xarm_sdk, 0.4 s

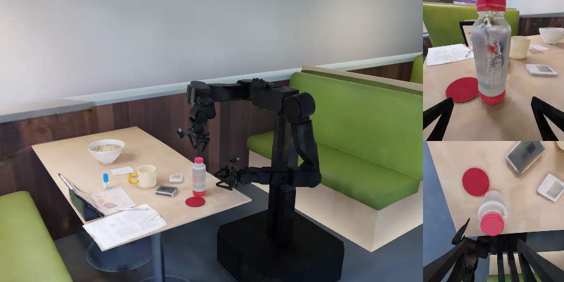R 606 73 235, 0 0 -100, -5 -100 0, 62. L 526 112 76, 89 -44 -12, -45 -89 1, 99. Base. Camera 1416 1519 879, -49 -80 -34, -85 52 0
right.set_servo_cartesian([605.7, 73.2, 234.9, -179.9, -0.3, -3.1])
right.set_gripper_position(530)
left.set_servo_cartesian([525.8, 112.1, 75.5, 176.1, -83.2, -22.7])
left.set_gripper_position(841)
base.move(0.0, 0.0, 0.0)

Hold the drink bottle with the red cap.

right.set_servo_cartesian([605.2, 73.9, 235.2, -179.9, -0.3, -3.1])
right.set_gripper_position(542)
left.set_servo_cartesian([534.4, 108.7, 70.8, 179.6, -82.6, -26.4])
left.set_gripper_position(846)
